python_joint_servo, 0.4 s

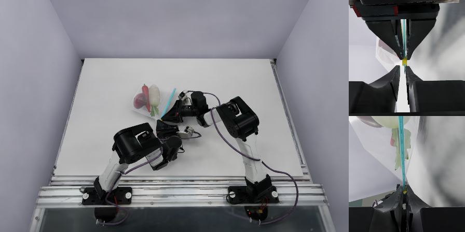R joints 29 133 67 44 -50 76, 355 72 47, 13 96 -25, -10 -24 -97, 6. L joints -58 124 36 71 -62 63, 326 90 50, 99 8 -13, -11 -23 -97, 10. Camera -170 29 967, 50 -1 -86, -1 -100 0
right.servo_j([0.514, 2.314, 1.163, 0.764, -0.877, 1.325])
right.gripper.move(0.006)
left.servo_j([-1.020, 2.158, 0.628, 1.244, -1.081, 1.102])
left.gripper.move(0.010)

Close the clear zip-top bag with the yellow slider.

right.servo_j([0.514, 2.314, 1.160, 0.764, -0.877, 1.323])
right.gripper.move(0.000)
left.servo_j([-1.023, 2.160, 0.620, 1.241, -1.083, 1.102])
left.gripper.move(0.009)
